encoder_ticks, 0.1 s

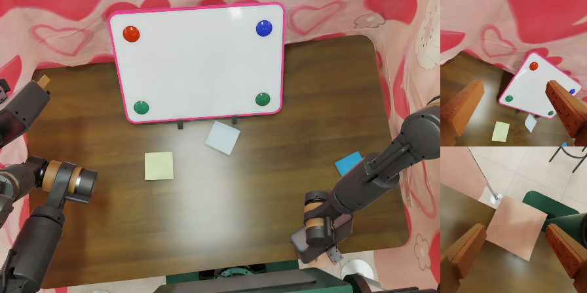R joints 18 104 122 120 130 -31 57, 97 -225 64, -43 -20 -88, -44 90 1, 51. L joints -143 -99 111 -139 -6 143 -58, 480 346 372, 73 -19 -65, 21 -84 49, 53. Camera 199 24 1132, 17 -2 -98, -11 -99 0
2256,3226,3434,3414,3523,1690,2693,51,417,922,3314,462,1974,3674,1393,53

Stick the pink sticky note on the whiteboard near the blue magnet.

2252,3228,3428,3413,3521,1696,2692,29,417,922,3314,462,1974,3674,1393,52
